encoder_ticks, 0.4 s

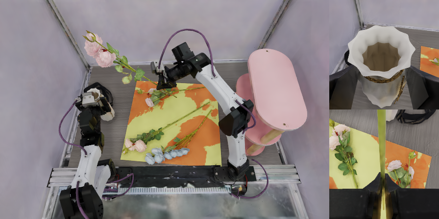R joints 34 119 129 -63 -49 -55, 342 57 280, -9 85 -52, 97 20 15, 2. L joints 10 46 20 24 -1 0, 321 363 216, 98 18 -4, 18 -98 0, 73. Camera -156 13 955, 49 2 -87, -1 -100 -3
2434,3398,3518,1329,1493,1421,2,2162,2572,2276,2324,2041,2047,73

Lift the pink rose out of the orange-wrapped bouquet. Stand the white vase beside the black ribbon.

2456,3374,3563,1569,1446,1722,0,2159,2596,2243,2353,2044,2047,32
